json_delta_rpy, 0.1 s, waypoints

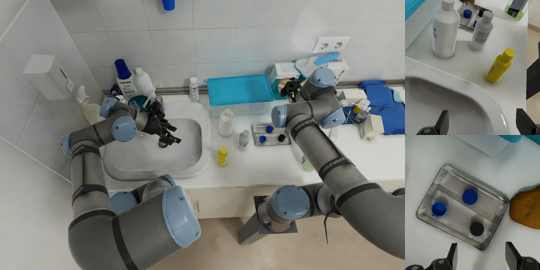R 375 -400 190, 16 -1 -99, 50 -86 9, 57. L 307 111 197, 3 -72 -70, -93 -28 25, 77. Camera -195 12 1015, 52 -1 -85, -4 -100 -1

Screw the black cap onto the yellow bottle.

{"right": {"position": {"x": 0.1, "y": -2.6, "z": -19.9}, "rotation": {"roll": 0.1, "pitch": 0.9, "yaw": 1.6}, "grip": 0.66}, "left": {"position": {"x": -5.5, "y": -20.5, "z": -18.5}, "rotation": {"roll": -2.1, "pitch": -1.1, "yaw": -2.7}, "grip": 0.89}}
